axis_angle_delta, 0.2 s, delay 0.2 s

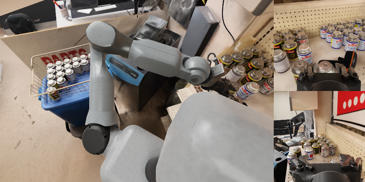R 295 -568 282, 84 48 -27, 49 -87 -1, 89. L 448 -195 139, 36 -78 -52, -91 -42 0, 57. Camera -26 53 700, 42 24 -87, 50 -87 0

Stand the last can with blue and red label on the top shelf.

left position: 5.7 5.0 0.8; rotation: -0.37 0.11 0.92 10.8; gripper: 5.8
